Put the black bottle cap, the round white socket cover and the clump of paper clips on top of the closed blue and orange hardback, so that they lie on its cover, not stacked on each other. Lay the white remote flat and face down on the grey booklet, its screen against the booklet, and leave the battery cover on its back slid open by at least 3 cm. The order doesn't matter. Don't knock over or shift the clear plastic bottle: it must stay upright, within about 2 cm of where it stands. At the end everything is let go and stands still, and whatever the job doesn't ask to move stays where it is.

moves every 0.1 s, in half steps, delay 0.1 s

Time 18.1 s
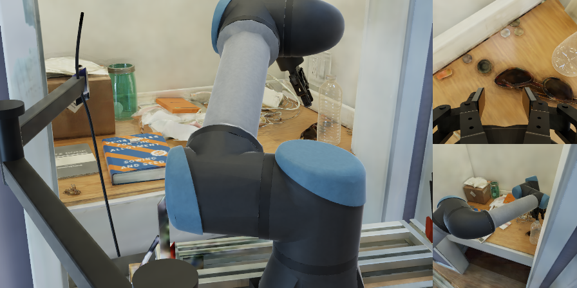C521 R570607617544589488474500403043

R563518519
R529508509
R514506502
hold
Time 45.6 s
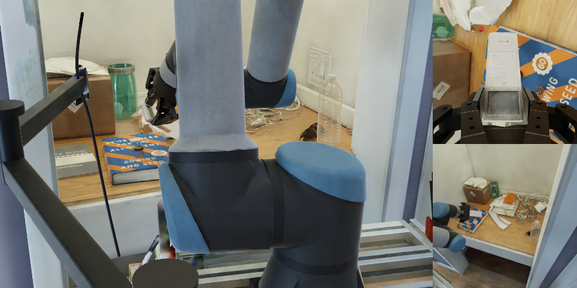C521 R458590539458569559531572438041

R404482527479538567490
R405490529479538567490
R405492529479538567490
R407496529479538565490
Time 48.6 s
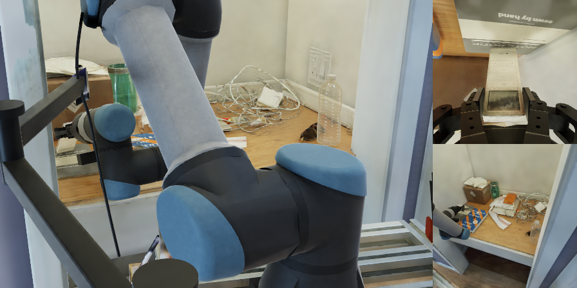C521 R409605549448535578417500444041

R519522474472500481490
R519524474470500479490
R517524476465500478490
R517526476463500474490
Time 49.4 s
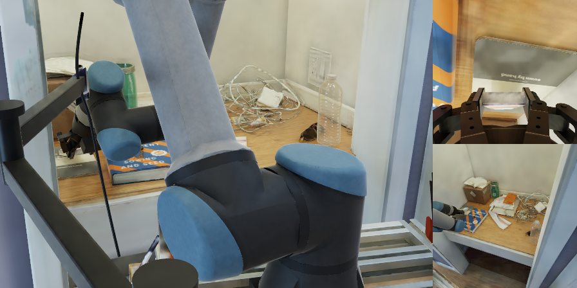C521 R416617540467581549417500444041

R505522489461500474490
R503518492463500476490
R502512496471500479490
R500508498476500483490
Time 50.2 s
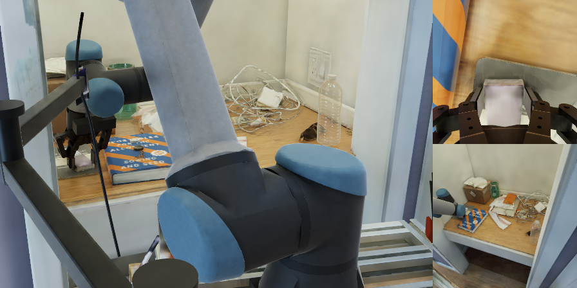C521 R417622538485597522417500444051

hold
hold
hold
hold
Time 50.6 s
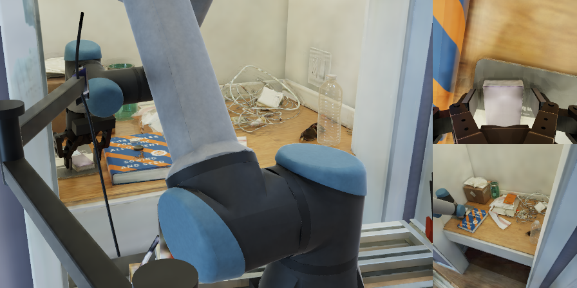C521 R417623538486597522417500444059

R498476502
R498452504
R481446528500500502460
R466454552500500502460
R454470572500500500460
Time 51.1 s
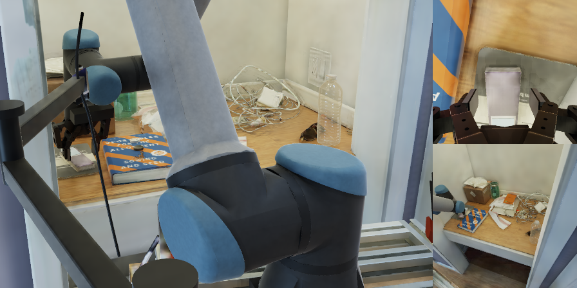C521 R414615542485597521417500444043

R454480572500500500460
R459490561500500500470
R467492548500500500483
R482498522
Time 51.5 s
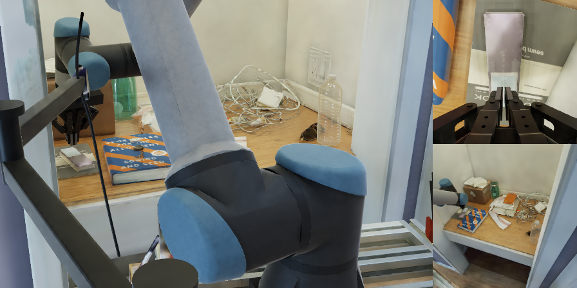C521 R406612554485597521417500444001

R493500507
hold
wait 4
R502518496
R505538491
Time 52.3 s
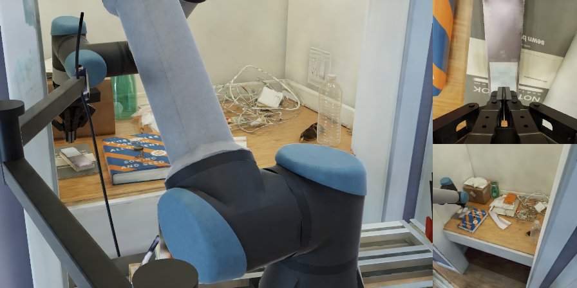C521 R406612555486597521417500444001

R503540494
R502528496
R500518500
R502516500
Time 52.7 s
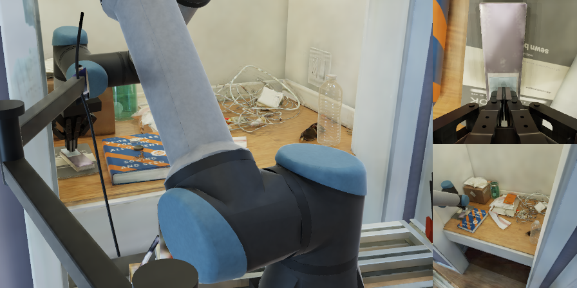C521 R406618554486597521417500444001

R502512500
R502508498
R502508498
R502508498
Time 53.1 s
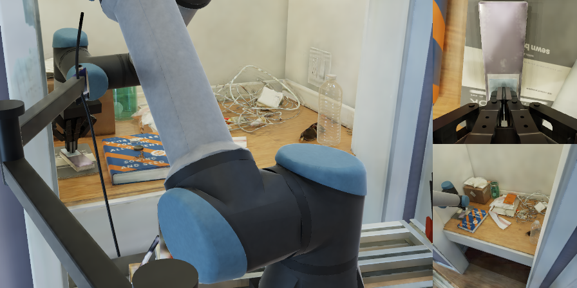C521 R406618554485597522417500444001

R502508498
R502508498
R502508498
R502508498
R502508498
R502508498
R502508498
R502508498
R502508498
R497508506
R492506515
R488508521
R488508521
R486508522
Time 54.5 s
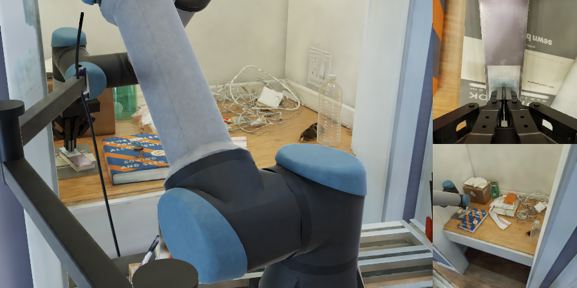C521 R404618557485597522417500444001

R486508522
R486508522
R486508522
R491506513
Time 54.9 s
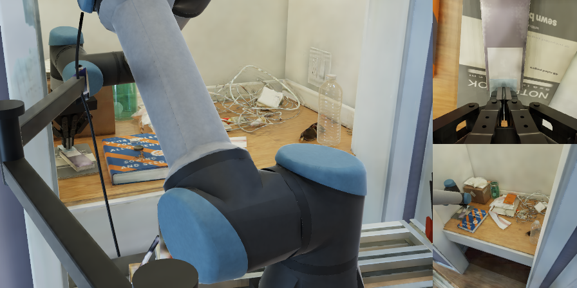C521 R402618562485597522417500444001

R496508504
R500496498
R500486498
R502464496
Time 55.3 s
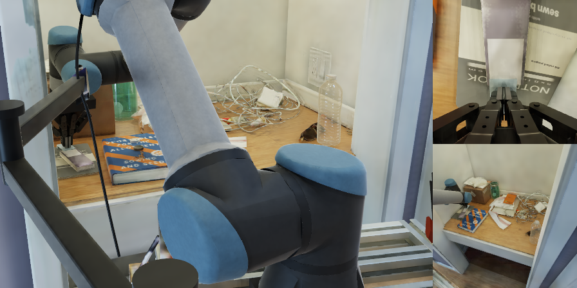C521 R401618563486597521417500444001

R503444494
R502452498
R500474500
R498492502
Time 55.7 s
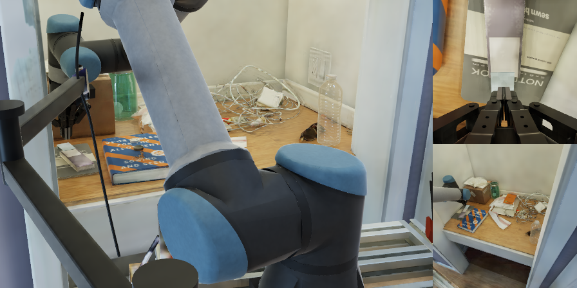C521 R401612562486597521417500444001

R500494500
R500494500
R500494502
R500494502
R500496502
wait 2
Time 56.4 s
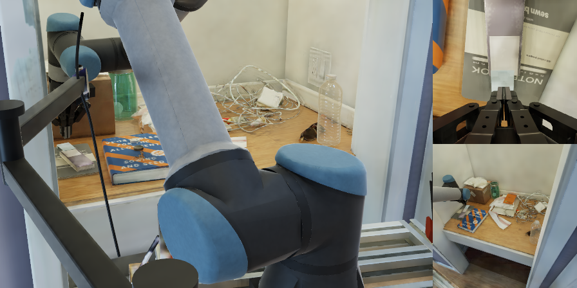C521 R401611562486597521417500444001

hold
R506472495498500498499
R511448491496500496499
R535420474489500491499
R556416460485500490499
R578416443481500488540
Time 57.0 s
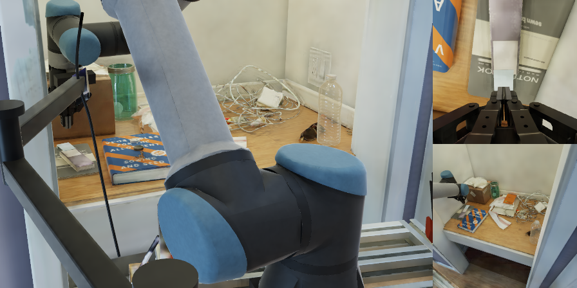C521 R405602559489598516417500444001

R587428436481500488540
R589438434483500488540
R585444436485500488540
R565456450489500491540
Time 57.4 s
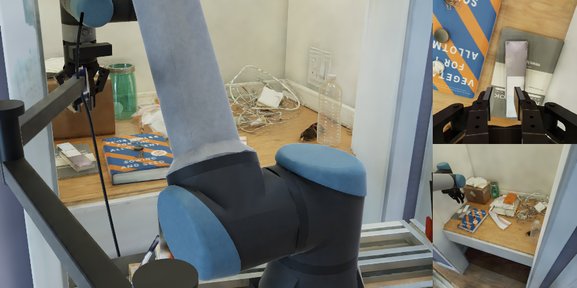C521 R420588547497600505417500444030

R548464464491500495540
R524482483496500498537
R511494493498500498526
R502502500500500498515
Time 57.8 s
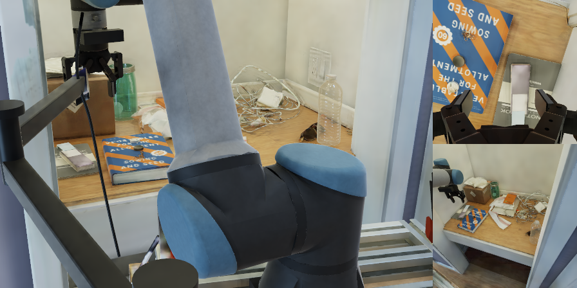C521 R427582541499600500417500444076

hold
R502504500
R500504500
R500504500
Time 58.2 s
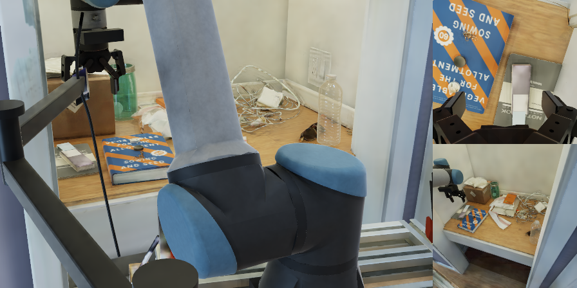C521 R428582541500600500417500444085

hold
hold
hold
hold
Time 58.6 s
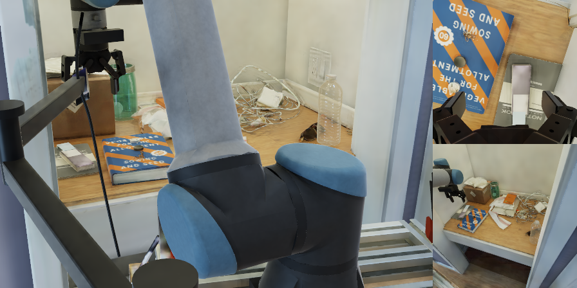C521 R428582541500600500417500444085

hold
hold
hold
hold
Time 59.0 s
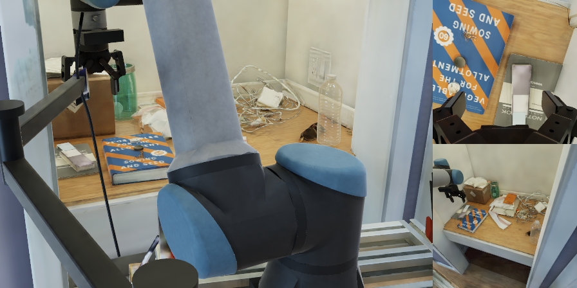C521 R428582541500600500417500444085

hold
hold
hold
hold
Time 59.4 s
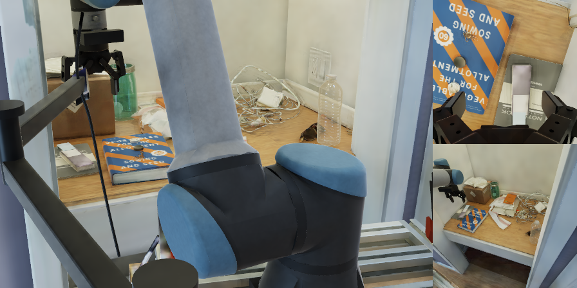C521 R428582541500600500417500444085

done
